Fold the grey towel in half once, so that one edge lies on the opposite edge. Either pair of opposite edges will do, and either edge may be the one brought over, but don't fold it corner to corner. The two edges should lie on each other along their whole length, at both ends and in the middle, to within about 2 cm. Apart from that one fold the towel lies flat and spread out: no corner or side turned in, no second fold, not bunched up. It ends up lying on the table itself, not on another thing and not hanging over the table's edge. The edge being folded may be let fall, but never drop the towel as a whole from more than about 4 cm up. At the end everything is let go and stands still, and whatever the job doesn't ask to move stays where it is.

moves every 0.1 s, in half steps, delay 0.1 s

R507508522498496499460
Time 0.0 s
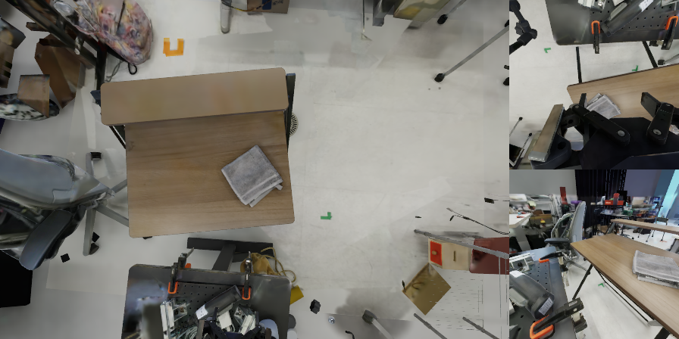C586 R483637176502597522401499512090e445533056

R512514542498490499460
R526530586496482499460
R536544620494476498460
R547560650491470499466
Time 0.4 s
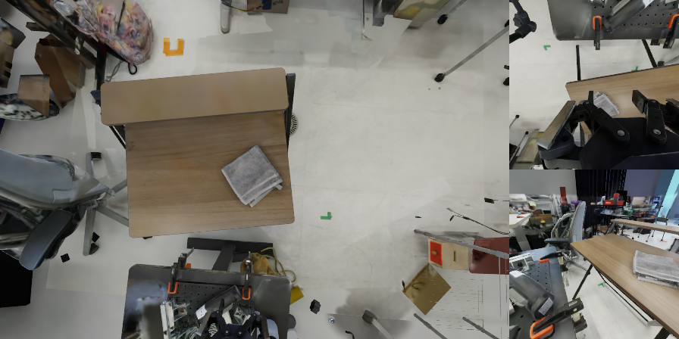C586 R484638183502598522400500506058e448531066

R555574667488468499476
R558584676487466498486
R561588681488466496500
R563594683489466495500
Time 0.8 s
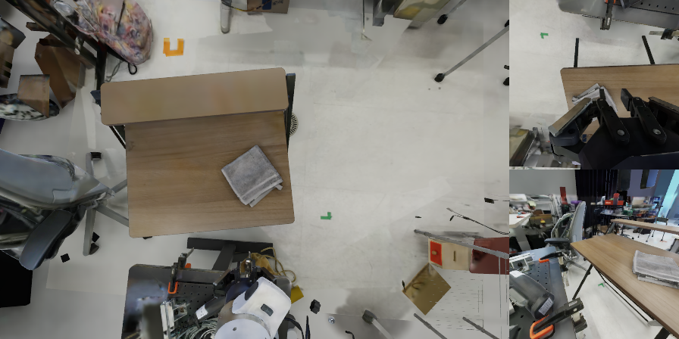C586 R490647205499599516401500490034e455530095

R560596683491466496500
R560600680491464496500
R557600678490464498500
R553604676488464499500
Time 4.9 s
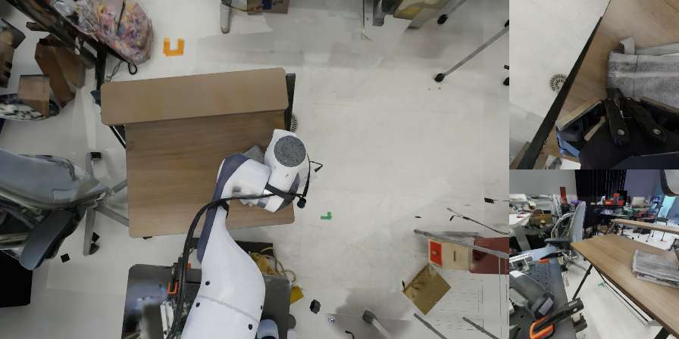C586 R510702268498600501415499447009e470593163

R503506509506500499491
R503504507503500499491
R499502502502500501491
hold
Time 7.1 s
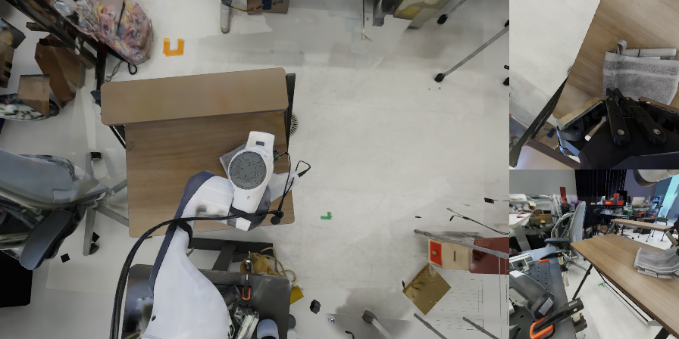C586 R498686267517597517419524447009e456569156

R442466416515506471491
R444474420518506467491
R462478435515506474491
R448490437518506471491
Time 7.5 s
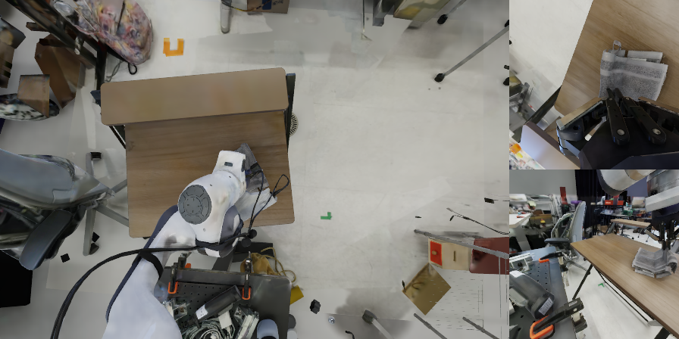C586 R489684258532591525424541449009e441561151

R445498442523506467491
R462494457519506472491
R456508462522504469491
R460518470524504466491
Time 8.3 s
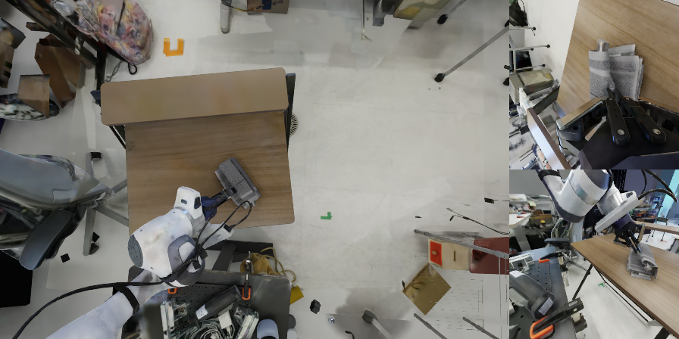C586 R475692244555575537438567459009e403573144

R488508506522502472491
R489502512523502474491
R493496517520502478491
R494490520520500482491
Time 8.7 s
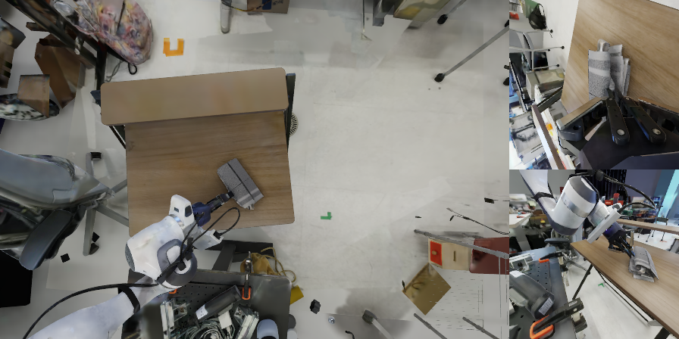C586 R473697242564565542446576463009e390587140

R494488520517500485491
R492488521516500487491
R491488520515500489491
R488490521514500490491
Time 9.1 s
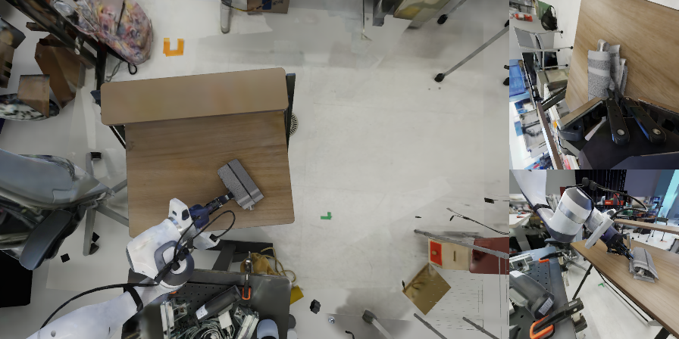C586 R473699241567559544451581466009e384596136

R488488524513500492491
R487486525511500495491
R489482526509500497491
R487480525510502500491
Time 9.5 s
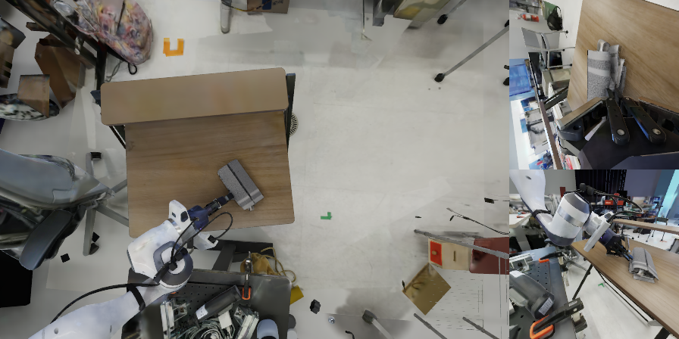C586 R473700241569556546454583468009e382600135

R487480525509502501491
R487480525509502501491
R488482521507500500491
R494488513
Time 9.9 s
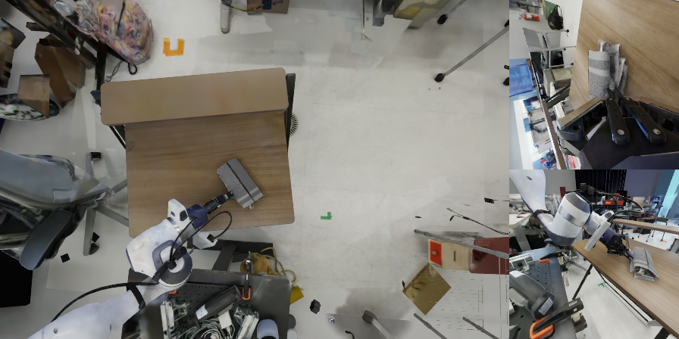C586 R471698244569555547453583470009e381601134

R497494505
hold
hold
hold
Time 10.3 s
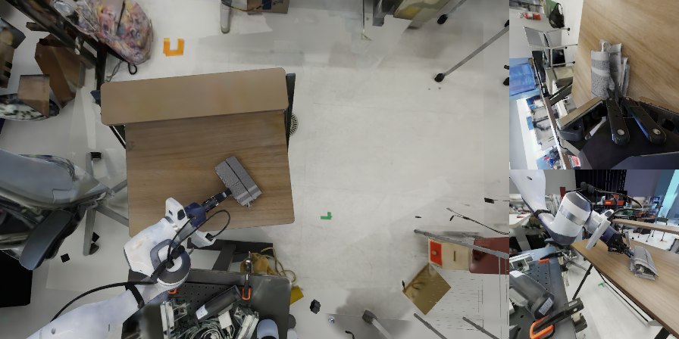C586 R471698244569554548454584471009e381601134

hold
hold
hold
hold
hold
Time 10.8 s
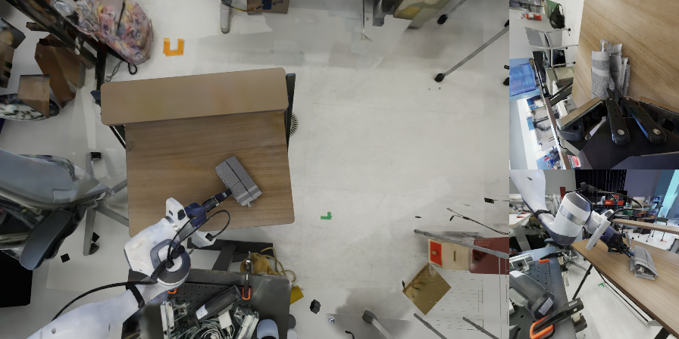C586 R471698244569554548454584471009e381602134

hold
hold
R498500499500500500515
R497498498500500500515
R492496494500500500515
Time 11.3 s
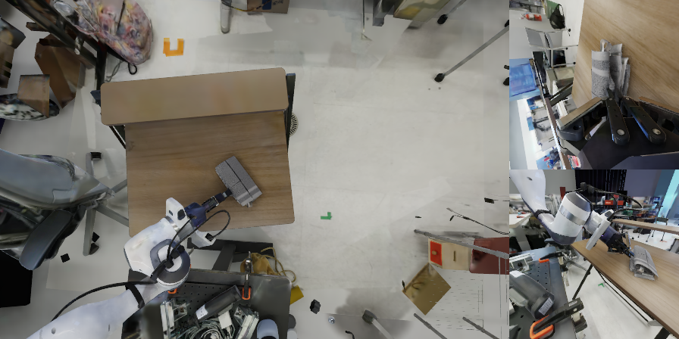C586 R471698244569554548454584471017e381602134

R489492492500500500507
R477476484500502500506
R468462476499502502506
R458436466499502502540
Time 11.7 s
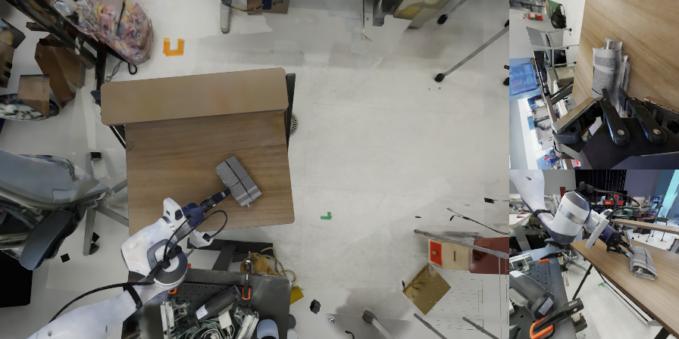C586 R469695244570553548456585471030e379600131

R452418457498502503540
R454412454497502505540
R461414454494500505540
R474436460491500506539
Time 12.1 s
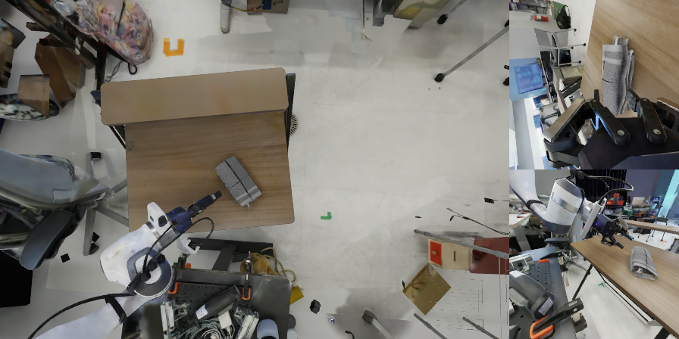C586 R462682241571551549456586475059e376594123

R485454465491500506530
R493476475491498506521
R498490482492498504512
R499498487492496504500
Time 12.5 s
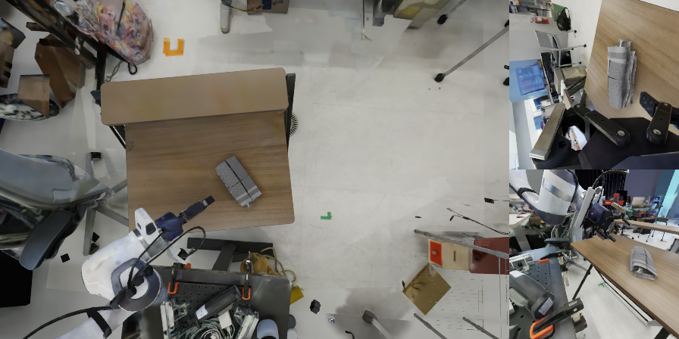C586 R460677238571552548454585475090e375587119

R498500489492496502500
R497500491492496502500
R496500492493496503500
R496500495495498504500
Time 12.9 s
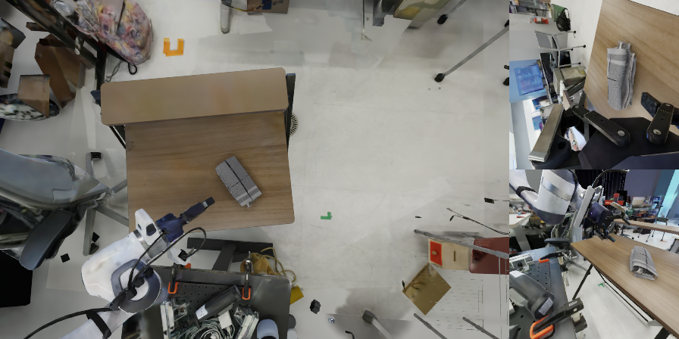C586 R460677237570553547455585473090e376585118

R498498496
hold
hold
hold
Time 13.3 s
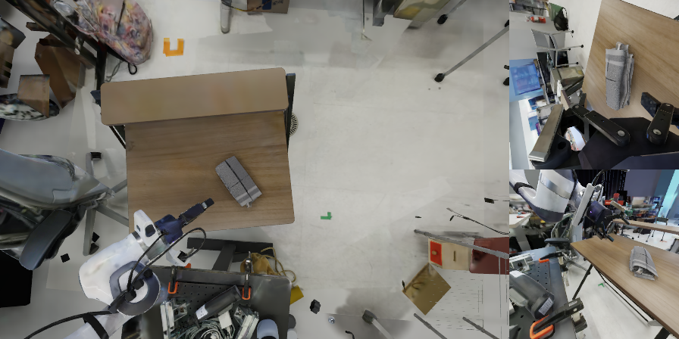C586 R460676237569554547454584471090e377583118

R502504504
R502504504
R502504504
R501504506
R499504504
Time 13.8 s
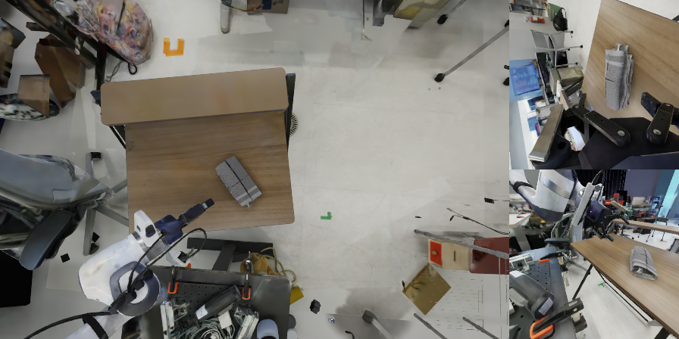C586 R460676236570555547453584471090e377583119

R499504504
R498504506
R498502506
R498502506
R499500504
hold
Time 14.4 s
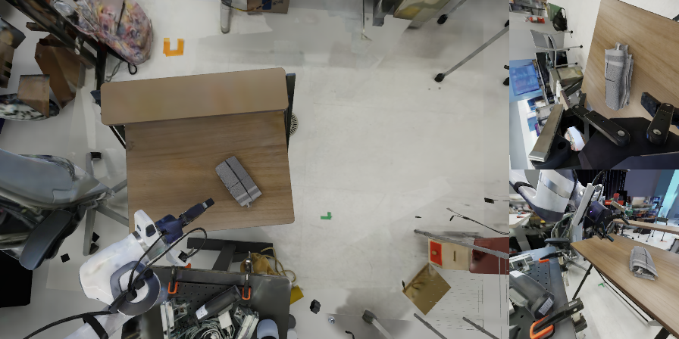C586 R460677237569555547453584471090e377583119

hold
hold
hold
hold
hold
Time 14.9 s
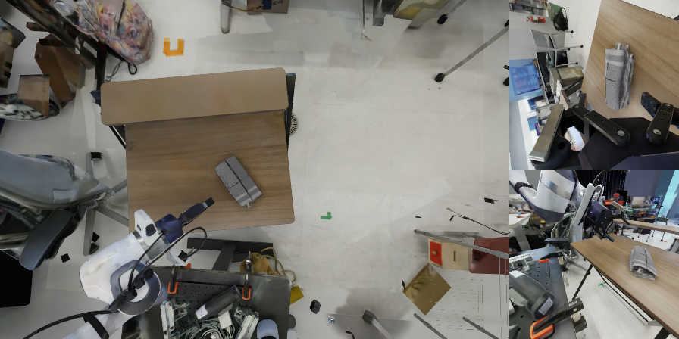C586 R460677237570554547454584471090e377583119

hold
hold
hold
hold
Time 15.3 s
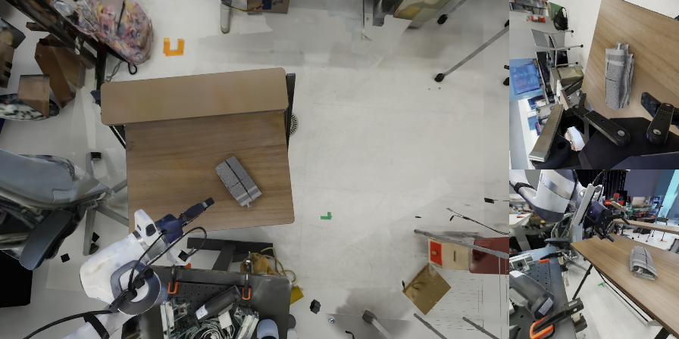C586 R460677237569554547454584471090e377583119

hold
hold
hold
hold
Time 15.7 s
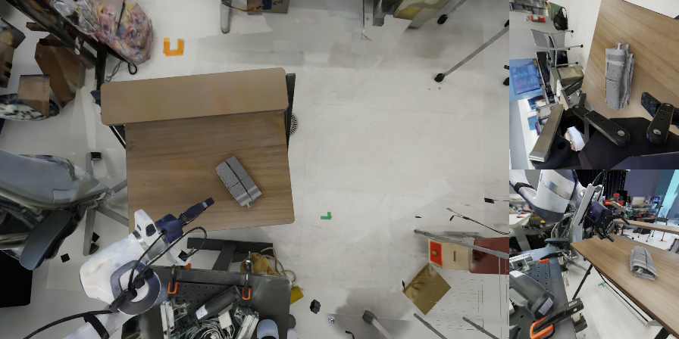C586 R460677237569554547454584471090e377583119

hold
hold
hold
hold
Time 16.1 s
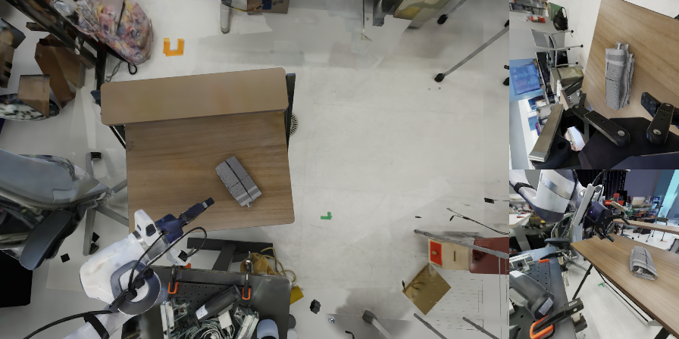C586 R460677237569554547454584472090e377583119

done
